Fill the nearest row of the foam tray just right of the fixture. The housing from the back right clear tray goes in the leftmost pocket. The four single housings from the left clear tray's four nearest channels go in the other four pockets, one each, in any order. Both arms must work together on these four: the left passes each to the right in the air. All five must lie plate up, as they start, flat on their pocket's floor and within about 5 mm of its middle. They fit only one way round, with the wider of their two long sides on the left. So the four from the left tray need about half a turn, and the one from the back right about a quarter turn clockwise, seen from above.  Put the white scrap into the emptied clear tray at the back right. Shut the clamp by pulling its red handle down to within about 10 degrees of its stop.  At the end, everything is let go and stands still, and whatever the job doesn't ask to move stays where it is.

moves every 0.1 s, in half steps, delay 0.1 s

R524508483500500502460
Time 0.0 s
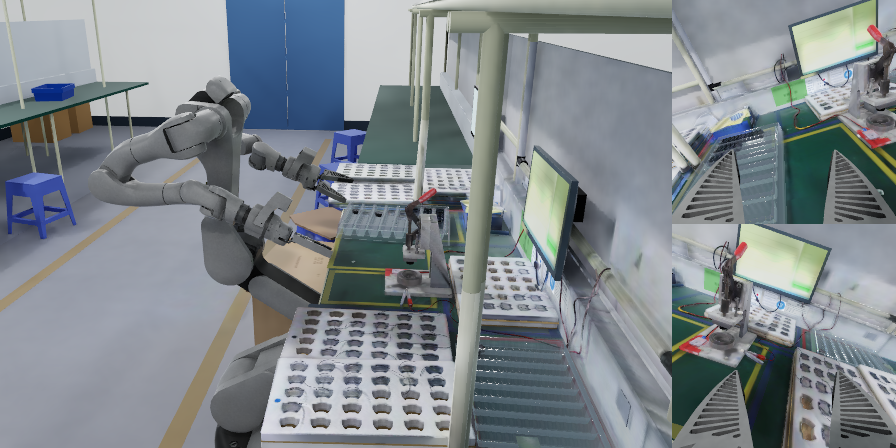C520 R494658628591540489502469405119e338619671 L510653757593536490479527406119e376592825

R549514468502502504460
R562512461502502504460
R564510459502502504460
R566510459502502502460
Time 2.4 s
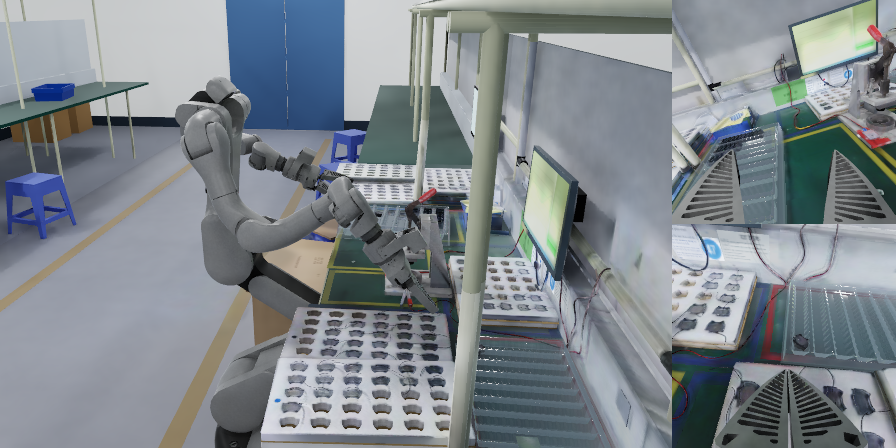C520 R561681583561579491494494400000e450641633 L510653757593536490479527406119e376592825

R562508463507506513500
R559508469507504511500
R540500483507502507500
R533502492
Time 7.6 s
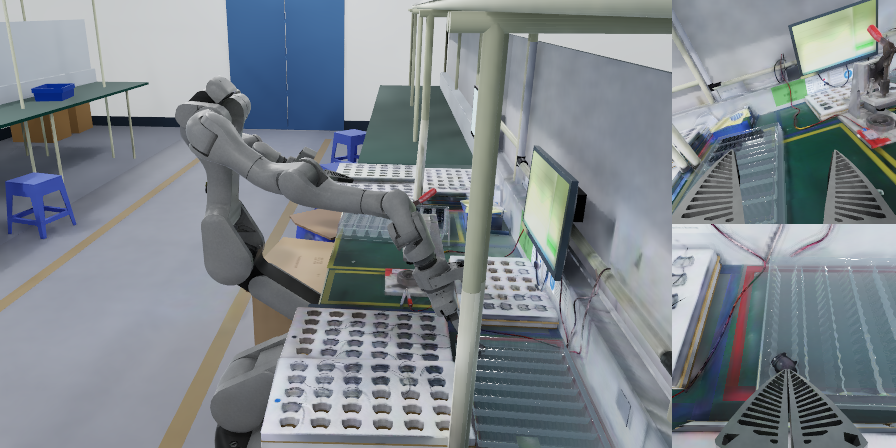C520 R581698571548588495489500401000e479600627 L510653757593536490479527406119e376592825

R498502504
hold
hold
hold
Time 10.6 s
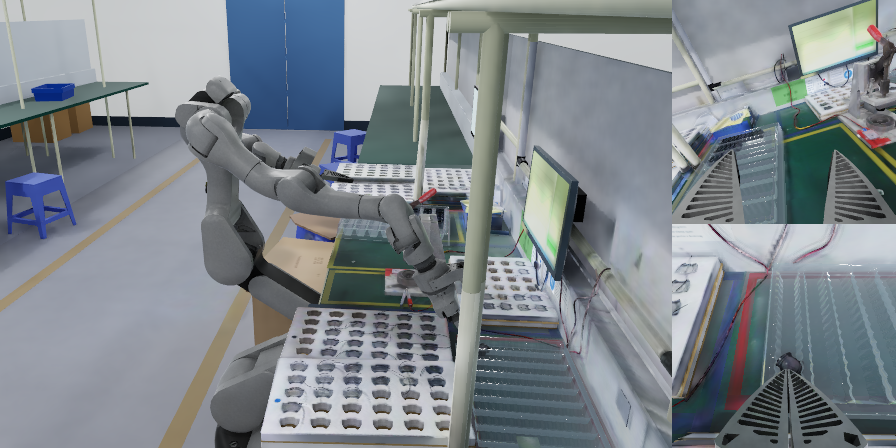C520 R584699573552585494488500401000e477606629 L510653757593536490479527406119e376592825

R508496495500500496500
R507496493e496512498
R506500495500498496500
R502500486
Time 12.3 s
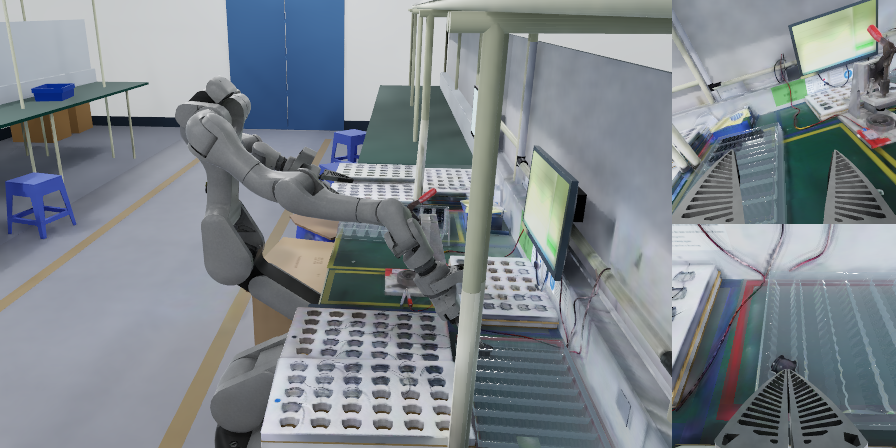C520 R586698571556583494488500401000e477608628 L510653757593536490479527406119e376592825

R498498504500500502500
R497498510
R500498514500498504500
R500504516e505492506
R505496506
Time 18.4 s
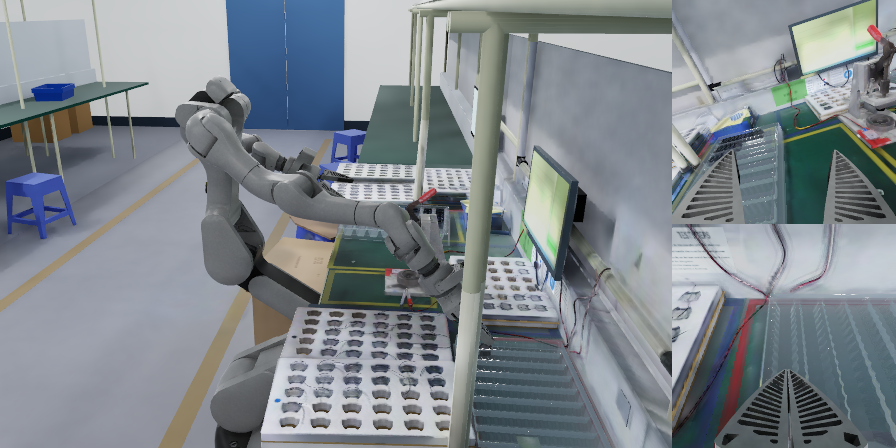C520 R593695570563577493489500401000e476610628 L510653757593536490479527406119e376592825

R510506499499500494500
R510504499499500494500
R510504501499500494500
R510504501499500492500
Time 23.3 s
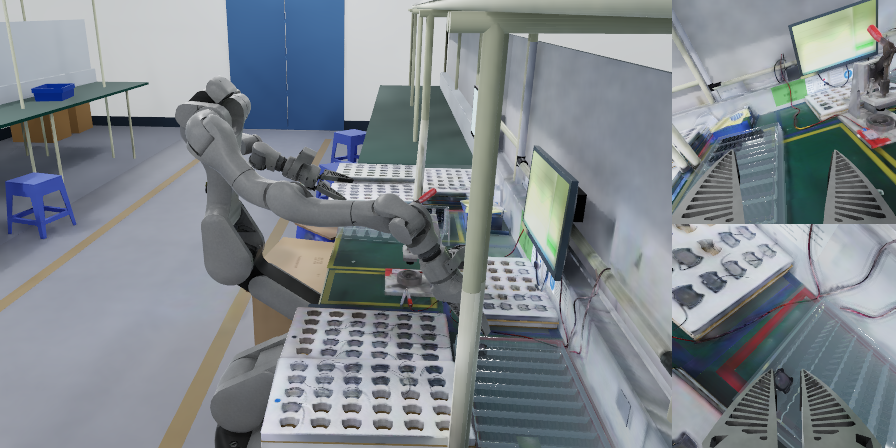C520 R586689573553585498551467420032e470617622 L510653757593536490479527406119e376592825

R490488503477472509500
R490488501475472509500
R496492502485484506500
R500496502487484506500
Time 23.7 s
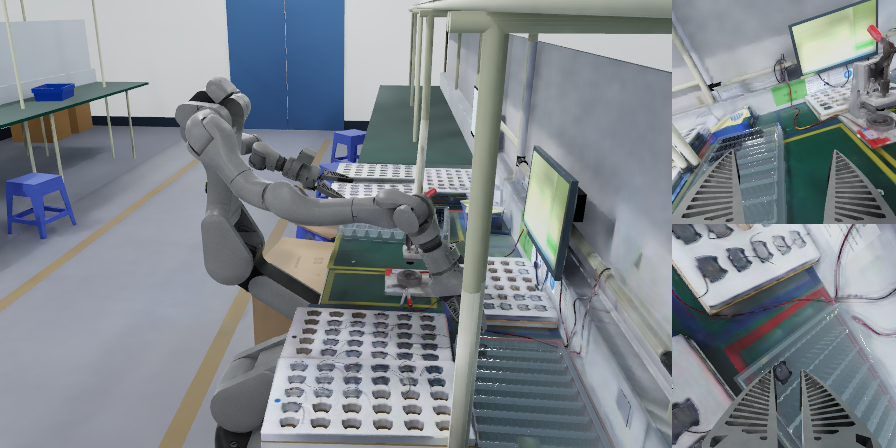C520 R584688574548588493566459437032e468619621 L510653757593536490479527406119e376592825

R500496502479476508500e494498485
R504492502475472509500e496494482
R507488493475474507500
R510490497477474509500
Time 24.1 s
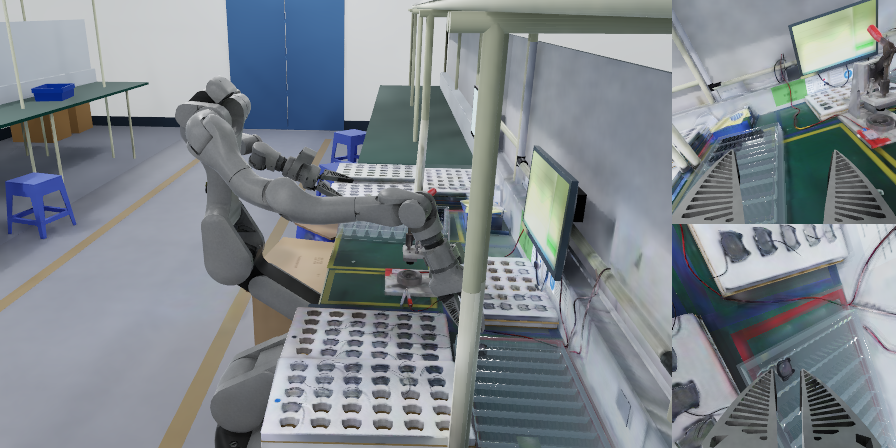C520 R583689574543589486578456455032e467619619 L510653757593536490479527406119e376592825

R508494499477472509500
R510492501475472509500
R508494501475472509500
R510492503477472509500
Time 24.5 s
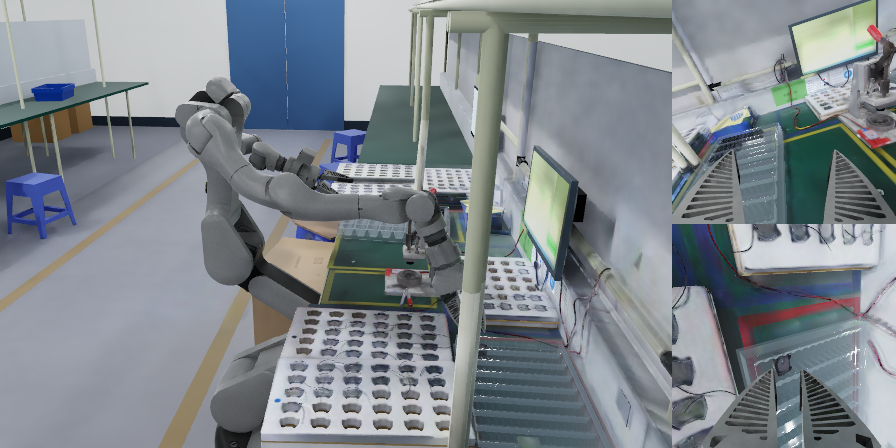C520 R584689573540589477587456479032e468618619 L510653757593536490479527406119e376592825

R510494501475472509500
R508494501475474509500
R508494503477474509500
R510494503477472511500
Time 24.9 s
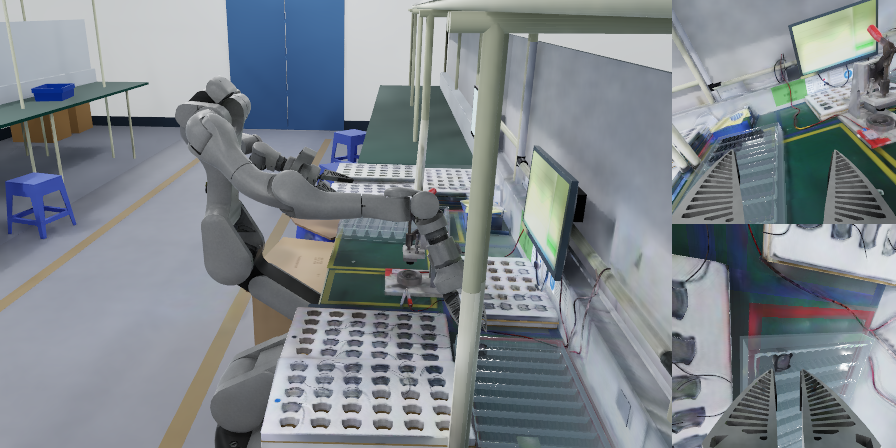C520 R584690573538587468592461504032e468617620 L510653757593536490479527406119e376592825

R510494503475472511500
R509494505487484506500e497496488
R507494507498494500500e494498487
R508484495
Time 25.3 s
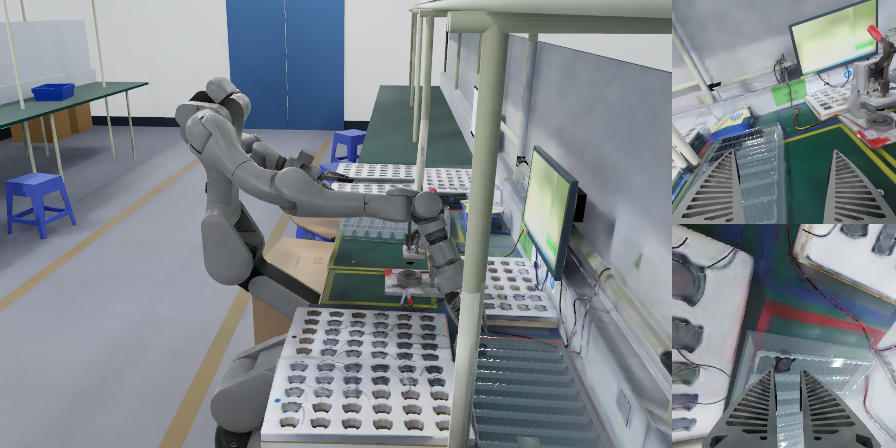C520 R585691573537585463592469522032e468617619 L510653757593536490479527406119e376592825

R506490501
R504494502
R504494502
R504496502
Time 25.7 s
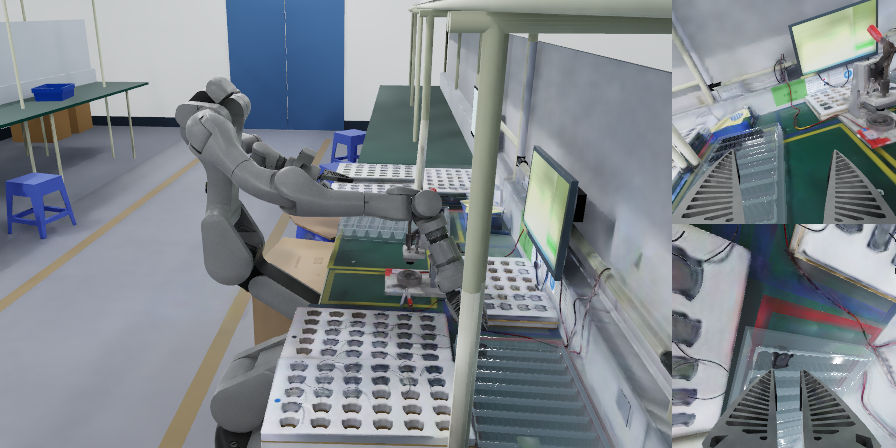C520 R585689573538585463592469522032e468617618 L510653757593536490479527406119e376592825

R502498502
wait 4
R500504502
R500508500
R500512500
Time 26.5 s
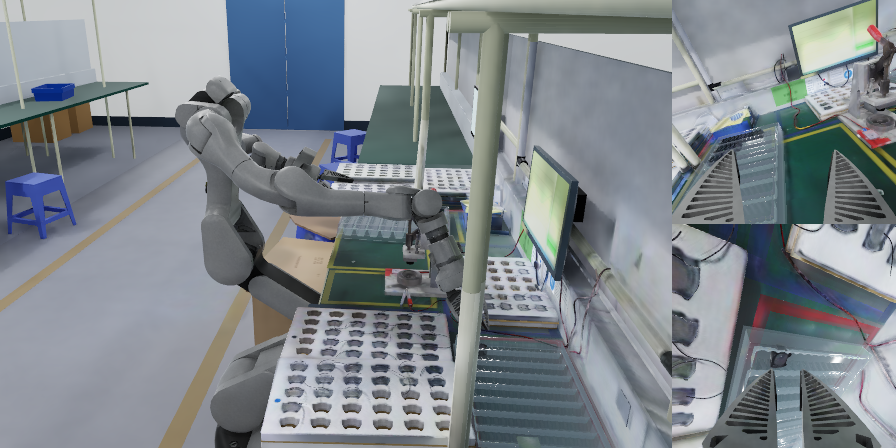C520 R586689573538585463592468522032e468616618 L510653757593536490479527406119e376592825

R500512500
R498512502
R500512500
R500514500
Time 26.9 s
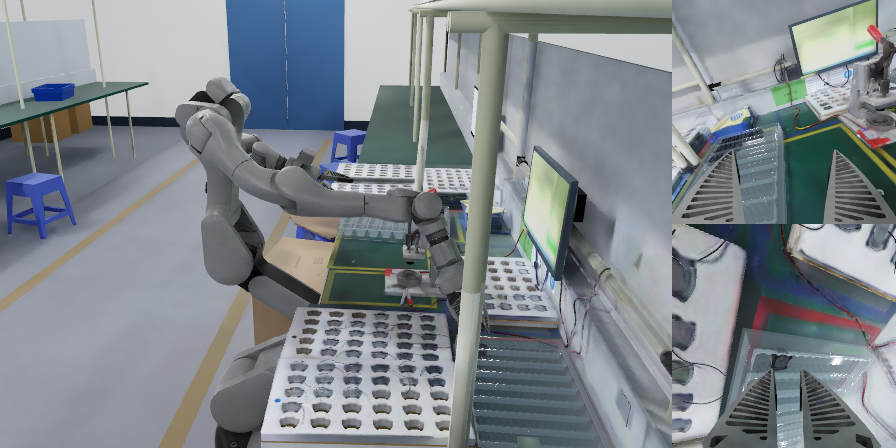C520 R586691573539585463592467521032e469617619 L510653757593536490479527406119e376592825

R498512500
R500510500
R498512498
R498512498
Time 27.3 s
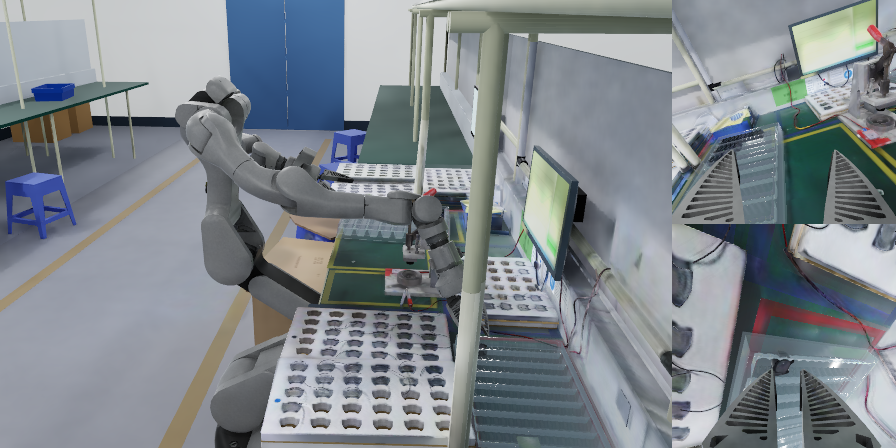C520 R586693573539585464592467521032e469617620 L510653757593536490479527406119e376592825

R498510498
R498512496
R500512496
R500512496
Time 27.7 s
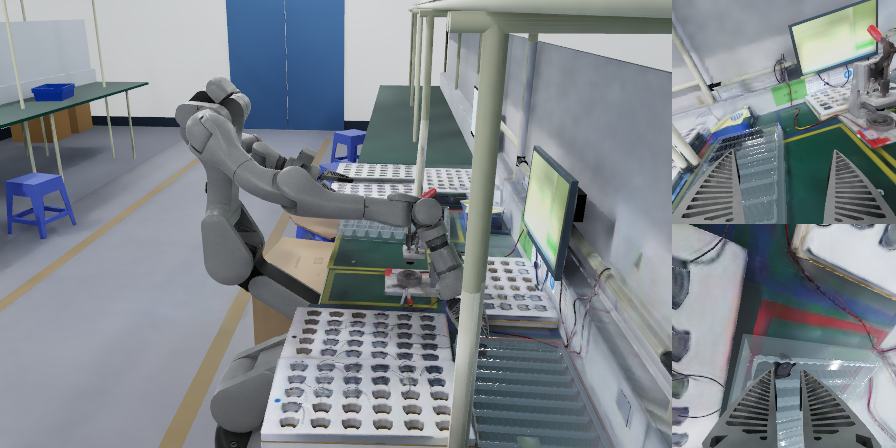C520 R586695573538585464592467521032e469617621 L510653757593536490479527406119e376592825

R502508498e500498498
R500510496
R501504490
R499506494
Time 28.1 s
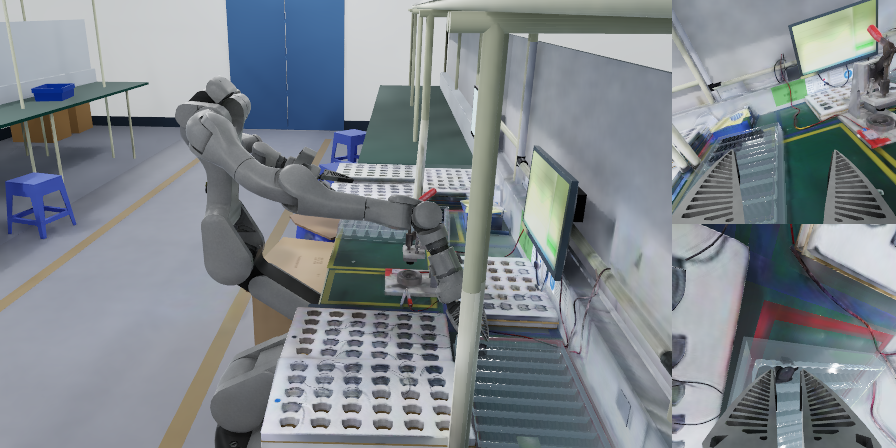C520 R586697572538585463592468522032e470616621 L510653757593536490479527406119e376592825

R500506498
R500508498
R494506499
R492502501
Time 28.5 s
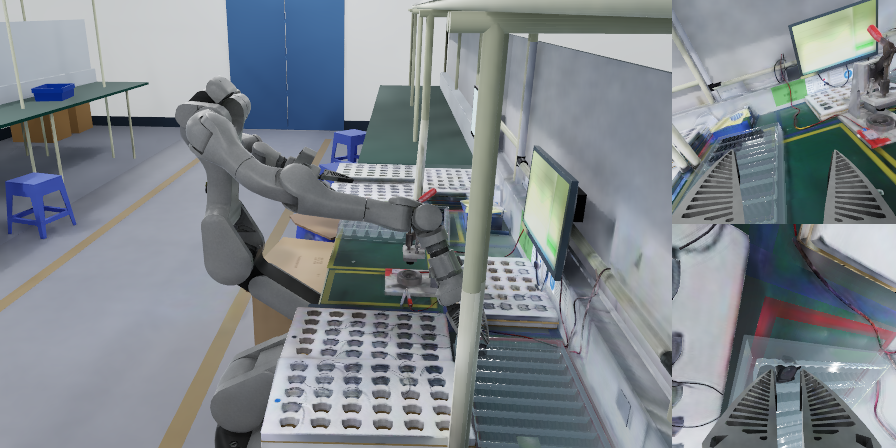C520 R586698572539585463592467522032e470616621 L510653757593536490479527406119e376592825

R486504498
R485504496
R489504495
R491506495
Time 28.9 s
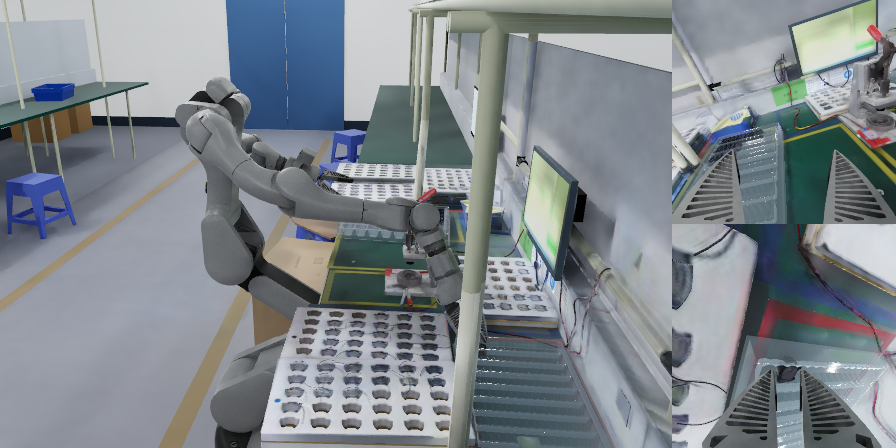C520 R585697572539584463592467523032e468618619 L510653757593536490479527406119e376592825

R493504495
R494504497
R494504497
R494504497
R496504496
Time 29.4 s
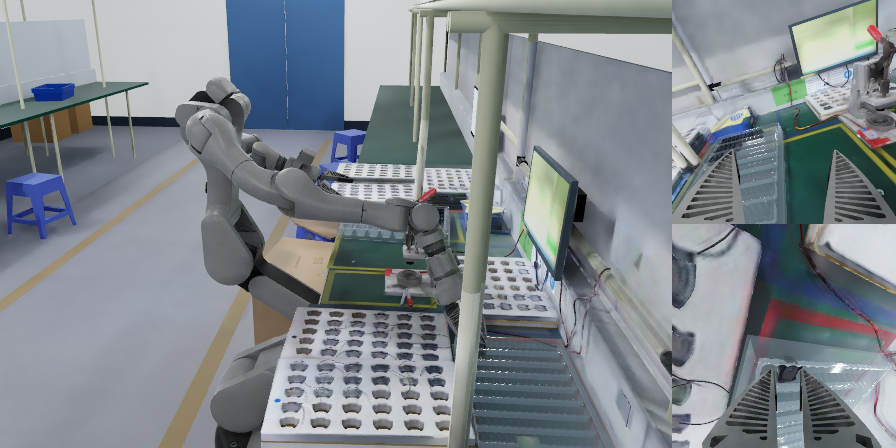C520 R585697572539584463592468523032e468618619 L510653757593536490479527406119e376592825

R496504498
R498502498
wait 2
R502502498498498502500
R504504498498496502500
R508502499498492502500
R510502499498492502500
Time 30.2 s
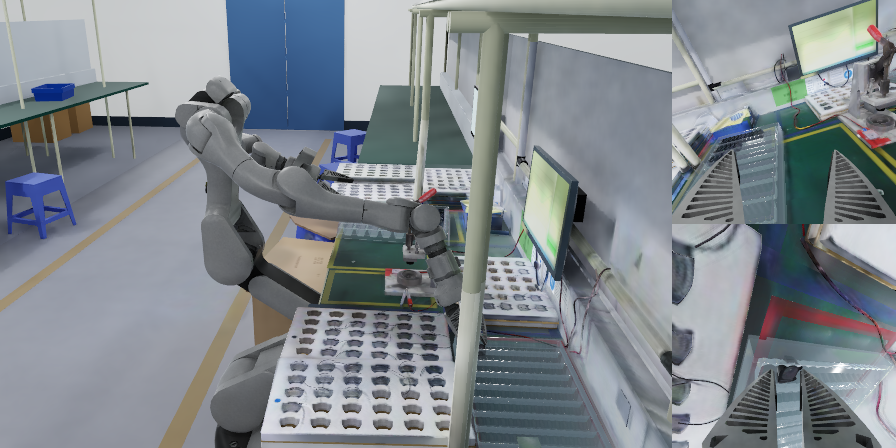C520 R585698571538585463592468523032e469617620 L510653757593536490479527406119e376592825

R510498499498494500500
R512496501500494498500
R514496500500492498500
R514496500500492496500
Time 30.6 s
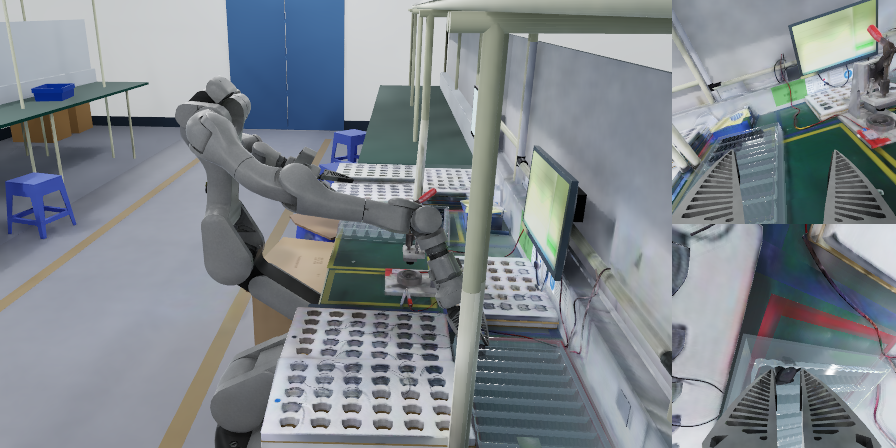C520 R586699571539585465591468526032e470616621 L510653757593536490479527406119e376592825

R512494503500496496500
R504498502
R504498502
R504496502
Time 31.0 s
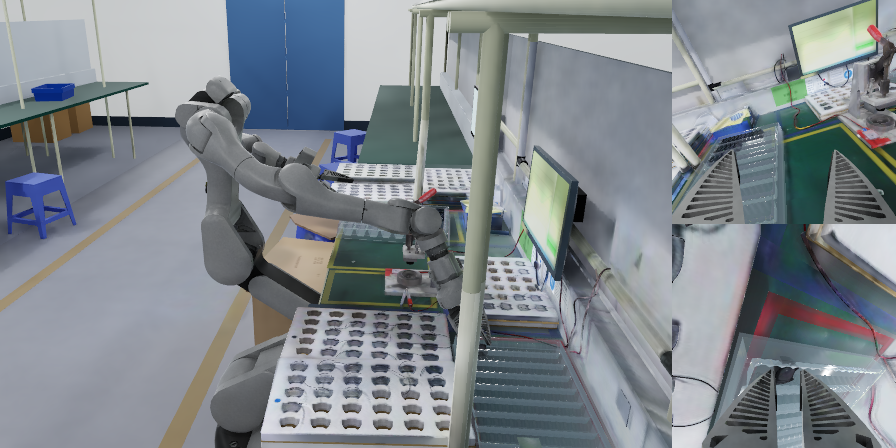C520 R587699571541584466590467528032e470616620 L510653757593536490479527406119e376592825

R504496500
R504496500
R504498500
hold
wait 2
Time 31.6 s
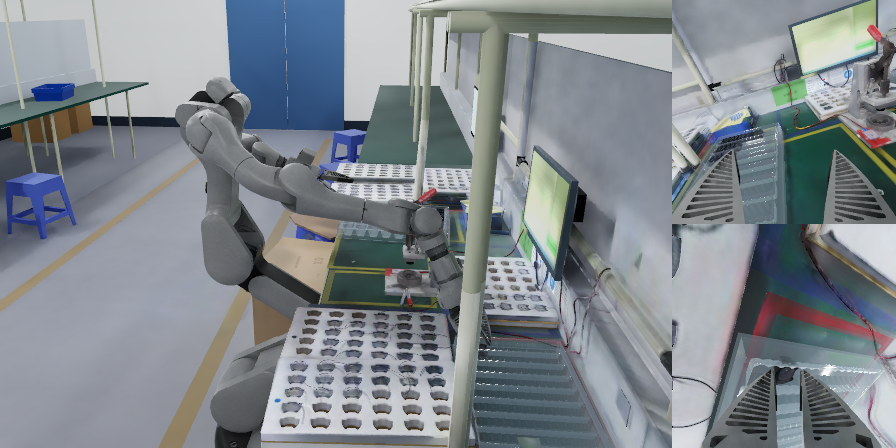C520 R588698571542584466590467528032e470616620 L510653757593536490479527406119e376592825

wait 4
R502500500
R504500500500498498500
R504500502
hold
R498504498
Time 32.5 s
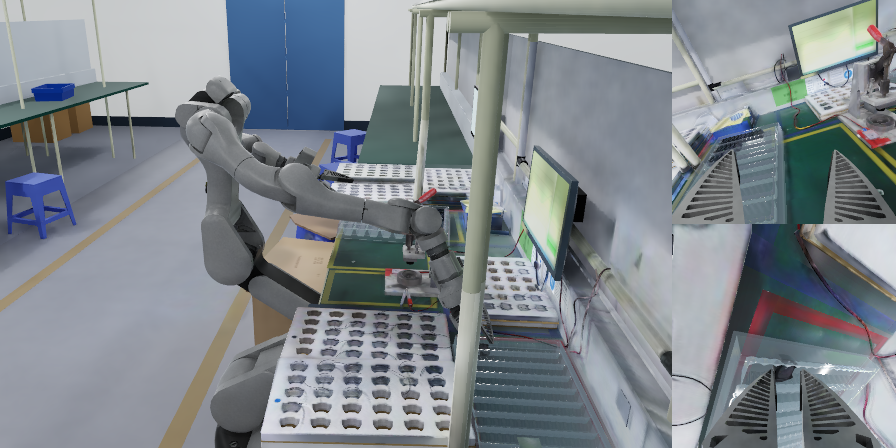C520 R589698571543584466589466529032e470616620 L510653757593536490479527406119e376592825

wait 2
R502502500502500500500
R504502500502500498500
R504496502
R502498500
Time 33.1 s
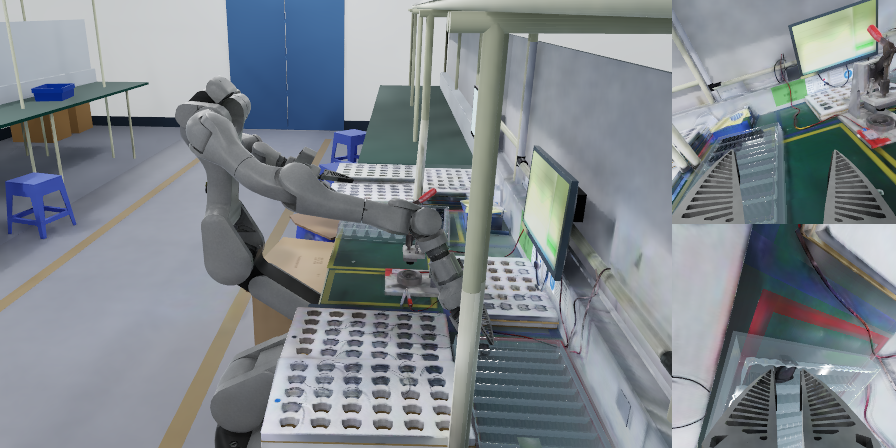C520 R589698571544584467589465529032e470615620 L510653757593536490479527406119e376592825

hold
hold
hold
hold
